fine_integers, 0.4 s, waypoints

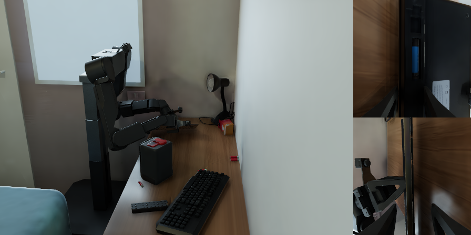R 358 19 63, 6 86 -50, 10 -51 -86, 44. L 351 111 29, 56 -59 -58, 15 -62 77, 32. Camera 562 -1829 799, -10 93 -34, 99 10 0
35762,1908,6308,-20979,-656,-1221,4364,35109,11118,2863,22052,4929,6037,3234

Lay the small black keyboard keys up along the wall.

35679,2100,6576,-20994,-608,-1277,0,35127,11121,2952,22038,4905,6067,0
